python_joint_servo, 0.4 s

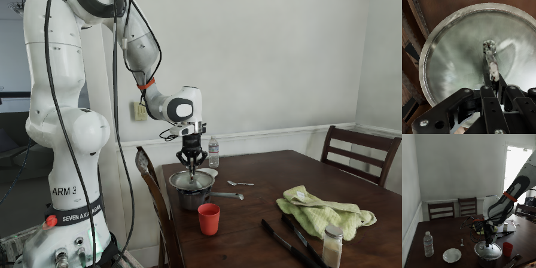R joints 14 1 -12 -150 4 151 135, 435 18 147, 0 3 -100, 70 -72 -2, 12. Camera -137 -623 498, 68 70 -22, 71 -71 -3
arm.servo_j([0.251, 0.011, -0.213, -2.614, 0.071, 2.631, 2.357])
arm.gripper.move(0.012)

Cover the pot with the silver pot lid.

arm.servo_j([0.249, 0.059, -0.217, -2.612, 0.033, 2.674, 2.384])
arm.gripper.move(0.000)
